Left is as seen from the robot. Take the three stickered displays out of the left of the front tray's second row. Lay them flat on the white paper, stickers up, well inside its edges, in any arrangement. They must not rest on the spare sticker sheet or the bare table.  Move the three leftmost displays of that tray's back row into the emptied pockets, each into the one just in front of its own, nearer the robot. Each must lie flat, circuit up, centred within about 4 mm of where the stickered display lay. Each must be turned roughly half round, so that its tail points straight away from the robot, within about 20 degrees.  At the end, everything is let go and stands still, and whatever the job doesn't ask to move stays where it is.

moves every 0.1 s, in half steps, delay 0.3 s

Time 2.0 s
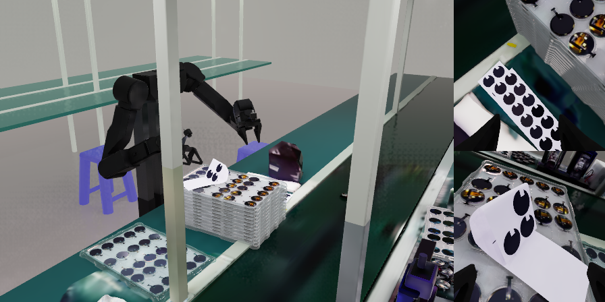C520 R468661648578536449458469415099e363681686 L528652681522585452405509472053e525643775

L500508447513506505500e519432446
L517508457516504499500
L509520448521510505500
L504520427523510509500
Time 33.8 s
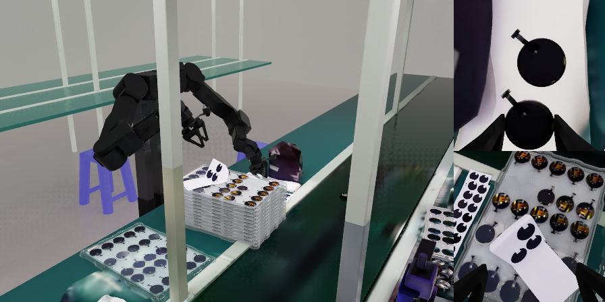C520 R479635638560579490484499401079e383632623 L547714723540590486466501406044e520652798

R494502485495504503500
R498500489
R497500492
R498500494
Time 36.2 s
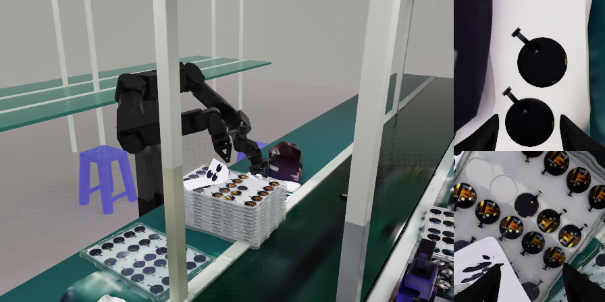C520 R503649622526597500512497401055e412612619 L547714724538591487468500405055e520652798

R549560508501486516500 L513460498
R538564513502490513500 L511436502498504494500
R528562510502496506500e551492521 L504418507498506494500
R513544505e529484511 L508426502497508492500
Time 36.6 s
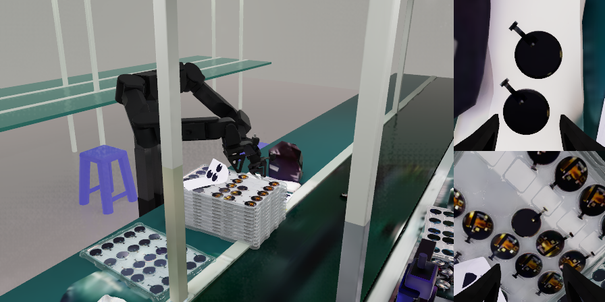C520 R512660622515599503524499403055e425608623 L546712723537592487468499405055e521651799

R502522503499498506500 L494438516494514492500
R513504513 L475448538497520492500e503478561
R517502518 L470448549497520492500
R515506519e517486508 L460464551498518497500
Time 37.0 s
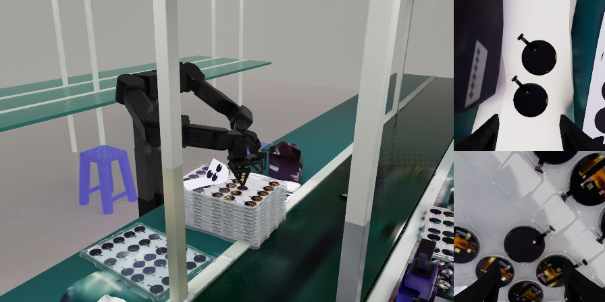C520 R513670621510599502524499403055e432608626 L545701725538591484464498407055e524645803

R513510520e517482508 L454466553498520497500
R509508513 L462464555497518495500
R511502517 L472466562498510497500
R511500519 L480464567498504497500
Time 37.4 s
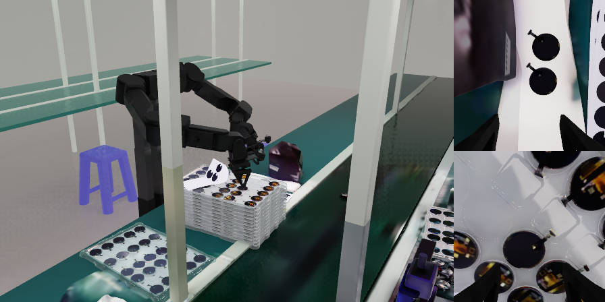C520 R514672621511599503525500403055e433607626 L540692735540589478454499411055e524640815

R511498519 L489460563498502494500
R511498519e513482505 L499462559499496496500
R511498519e516480506 L501468552498492497500e480482552
R509496513 L504472545496492498500e476486547
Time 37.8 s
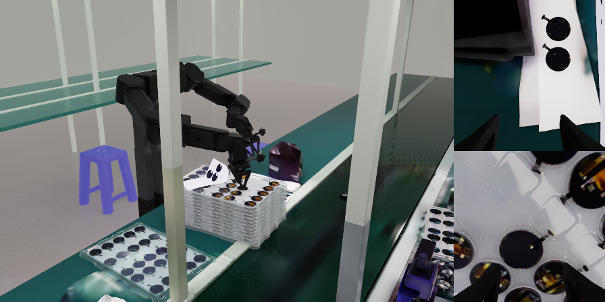C520 R514673621512599503525500403055e433605626 L537685749542588477451500413055e521635829

R511498517 L502480539499494498500
R507500514 L502484528
R504500507 L502484521499498498500
L498488523499496498500
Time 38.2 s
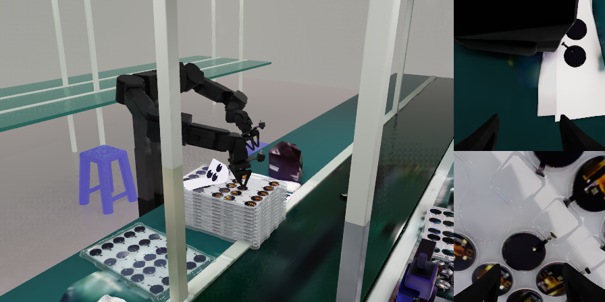C520 R515672623511599503526500403055e434604626 L538682756544587478455500411056e519632836

Re506480501 L500486522
Re507480503 L499488520
R497498495 L501488519501498497500
L501488519
